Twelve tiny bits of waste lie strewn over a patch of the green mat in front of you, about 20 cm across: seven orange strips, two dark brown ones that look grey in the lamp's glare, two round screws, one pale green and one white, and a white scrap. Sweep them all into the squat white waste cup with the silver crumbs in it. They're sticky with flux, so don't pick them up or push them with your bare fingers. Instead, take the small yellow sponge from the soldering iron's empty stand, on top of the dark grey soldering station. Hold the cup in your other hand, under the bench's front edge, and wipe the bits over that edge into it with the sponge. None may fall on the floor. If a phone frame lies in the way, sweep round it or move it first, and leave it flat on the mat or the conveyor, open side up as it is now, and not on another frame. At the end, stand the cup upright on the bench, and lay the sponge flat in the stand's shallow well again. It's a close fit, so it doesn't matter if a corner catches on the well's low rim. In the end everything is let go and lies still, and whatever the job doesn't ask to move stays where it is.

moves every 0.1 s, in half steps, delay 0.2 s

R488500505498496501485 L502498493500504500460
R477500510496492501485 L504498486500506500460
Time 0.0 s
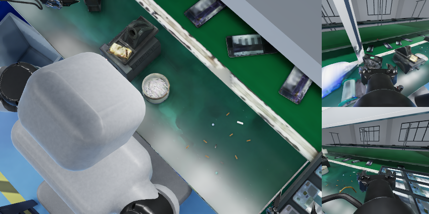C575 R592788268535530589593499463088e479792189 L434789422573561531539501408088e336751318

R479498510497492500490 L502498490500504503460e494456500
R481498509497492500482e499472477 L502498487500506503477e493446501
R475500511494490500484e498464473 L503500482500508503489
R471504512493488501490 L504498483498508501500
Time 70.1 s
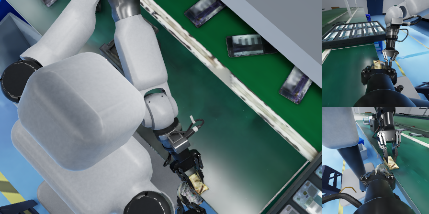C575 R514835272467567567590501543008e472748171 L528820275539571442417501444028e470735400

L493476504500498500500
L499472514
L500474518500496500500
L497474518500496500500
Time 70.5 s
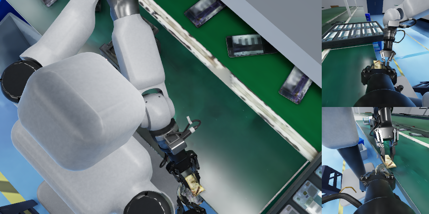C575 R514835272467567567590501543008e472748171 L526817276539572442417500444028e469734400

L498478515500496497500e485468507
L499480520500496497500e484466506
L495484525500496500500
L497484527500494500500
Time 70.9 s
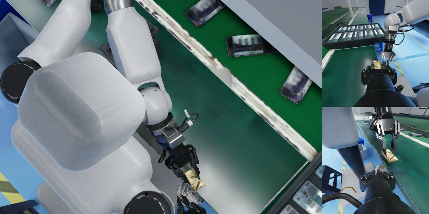C575 R514835272467567567590501543008e472748171 L525813279541571443419500441028e465729402

L497482524500494500500
L496482522500494500500
L497480524500494500500e476466505
L495482525502494499500e476460505
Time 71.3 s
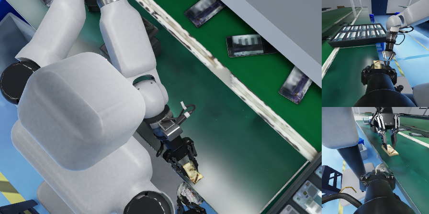C575 R514835272467567567590501543008e472748171 L524810283543571445421499438028e461726404

L497486524
L496488522500496500500
L497486524500494500500
L495484525e471472504
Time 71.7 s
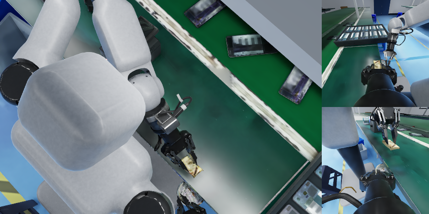C575 R514835272467567567590501543008e472748171 L524806288545571446424500435028e455719406

L495482525500496500500e470468502
L497484527500494500500
L495484525500494500500
L494484524500494500500
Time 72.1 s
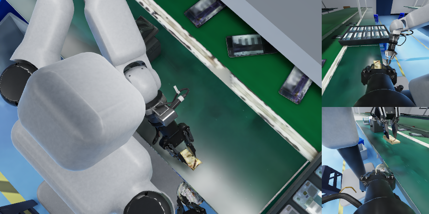C575 R514835272467567567590501543008e472748171 L523803293547571448426500433028e449715407

L495484525502494499500
L494484524502494499500e469474501
L496484522e467472499
L496486522500496500500
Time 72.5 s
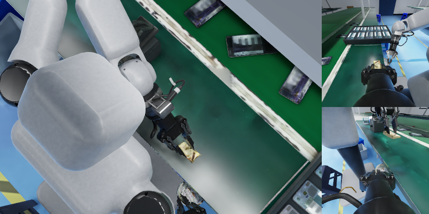C575 R514835272467567567590501543008e472748171 L521800298549571450429500430028e442713408

L498486523
L496490520500496500500
L497490518
L496492514500496500500e482480494
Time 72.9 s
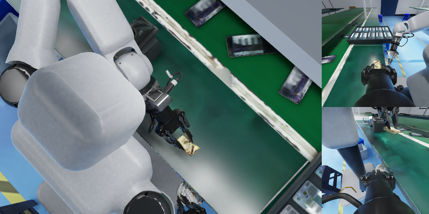C575 R514835272467567567590501543008e472748171 L521798301550571451430500428028e437709408

L499492514e485478495
L498494513501496502500
L498494513
L498492510
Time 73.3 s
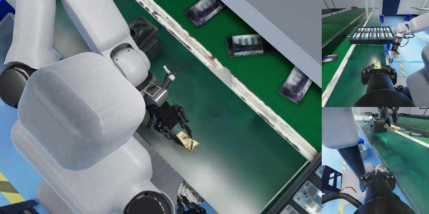C575 R514835272467567567590501543008e472748171 L520796304551572453433499426028e432707408

L501492510
L501494510502498499500
L501494510
L499494508
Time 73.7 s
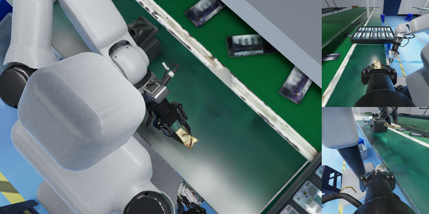C575 R514835272467567567590501543008e472748171 L520795306552572453433499426028e430706408

L499494508499498498500e488484495
L499494508e486482493
L496496511501498502500
L498494510
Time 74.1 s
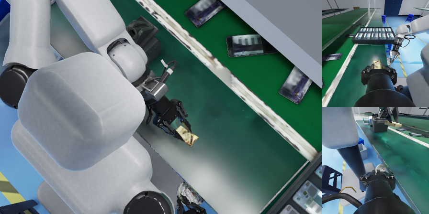C575 R514835272467567567590501543008e472748171 L520794308553571454434500425028e427704407

L499494508500498500500
L499494508
L500498506
hold
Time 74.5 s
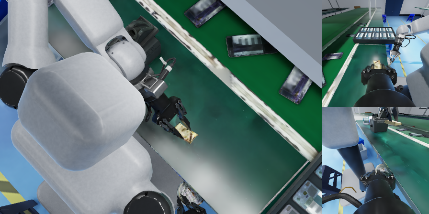C575 R514835272467567567590501543008e472748171 L519793309553572454435499424028e425703407

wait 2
R495500494 L495500512
R490500488 L491500523
R488502486 L493498525
R490502488 L491500523500502500500
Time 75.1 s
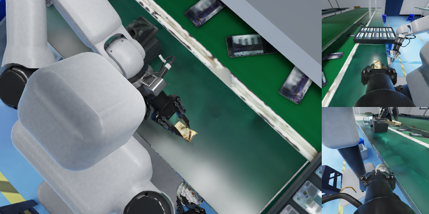C575 R513835271467567567590501544008e471747171 L518793312553572454435499424028e421703407

R490500488 L490500528
R488498486 L492500533e459492493
R488498486 L492498531e464490492
R487498488 L492498531502502499500
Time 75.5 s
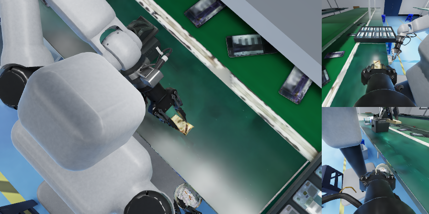C575 R511835269467567567590501543008e468745172 L516793316552572453434499425028e414704407

R487496488 L492500531
R487496488 L493500532
R491492492 L491498529
R492486494 L490498528e464498489
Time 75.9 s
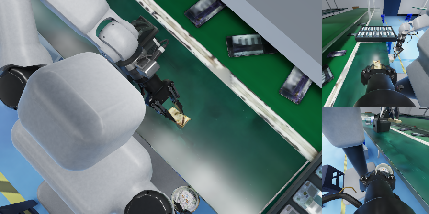C575 R509835266467567567590501543008e465742172 L514792322552572453433500426028e406704406

R493482498e496474501 L488498529e464496489
R492484497e496474501 L488498529
R492484497 L488496529
R495482497 L487498527
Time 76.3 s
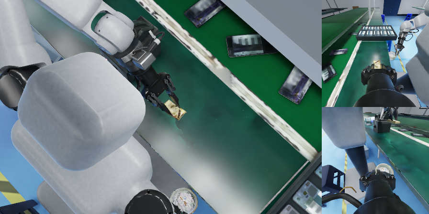C575 R507832264467567566590501543008e463738173 L511792327552572453433500426028e398705404

R495482497 L488498529
R495486497 L490498525
R496482498 L488496523e470500487
R497476500 L483496523e466502485
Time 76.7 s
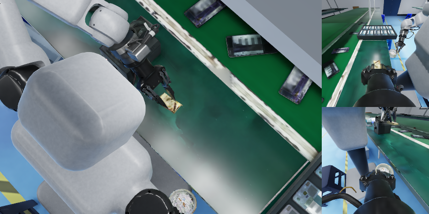C575 R507829263467567566590501543008e461735174 L508792332552572453433500426028e390708402

R498474501 L483496526
R497474503 L483496523
R497474503 L483496523
R498474501 L483496523500496500500
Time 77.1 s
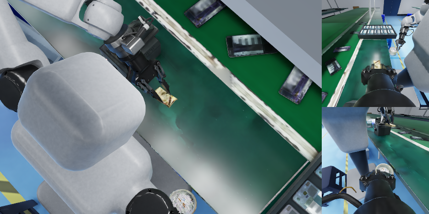C575 R506824263467567567590501543008e460732174 L504791336552572453433500426028e383710399

R498474501 L484496524
R498478501 L483496520
R498478501 L483496520500496500500
R498476501 L483494523e460524479
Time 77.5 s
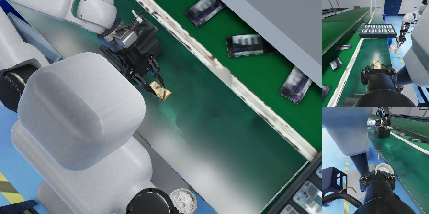C575 R506820264467567567590501543008e458728175 L500791340552572454434500425028e374716396

R497476500 L481494521500496497500e461528476
R497478500 L483494523
R498478501 L483494520500496500500
R498476501 L484494522
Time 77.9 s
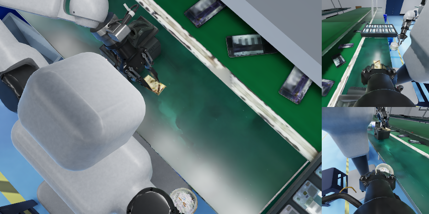C575 R506815263467567567590501543008e457725176 L495790345553572455436500424028e367723392

R498476501 L483492523499496498500
R498478501e485496507 L484492522
R500484503e493504504 L487492522500496497500
R504488507 L487494525502494499500
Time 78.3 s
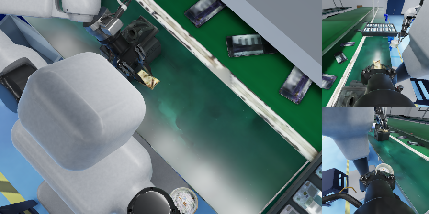C575 R506810263467567566590501543008e456723177 L491789348554572456437499422028e360736387

R505488509 L487490525499494498500
R505488509500498500493 L486490523
R504488507 L484492524500494497500
R502488509500496500493 L483494526502494499500
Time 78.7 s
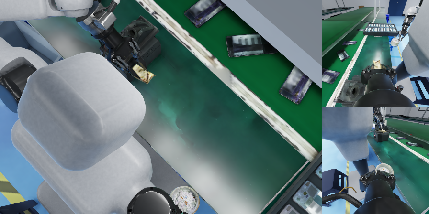C575 R508808265467567567590501543008e456723177 L488788353555572457439499421028e356748382

R502490509 L481496524500494500500
R502492509e503512497 L486496520
R507494515500498500493e515522490 L486498520500496500500
R514496522500496500493 L483500523500496500500
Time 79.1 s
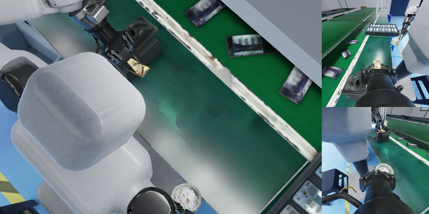C575 R508807266466567566590501545008e459723176 L485787356557571459441500419028e353753378

R517498525500494500493 L483500526500494500500e485500476
R517498525 L484500524e483492478
R518498524502496499493 L481500524500496500500
R518498524502494499493 L483500526500494500500
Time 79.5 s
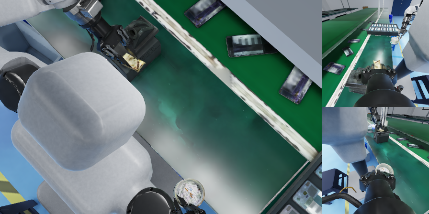C575 R512806270464567565588502547008e467727172 L481787361558572461443500418028e351755373

R517498520 L486500523
R517498520500496500493e538524488 L489502518e487484485
R518498521e546526489 L490502516500496500500e485476486
R520498523502496499493 L488506516
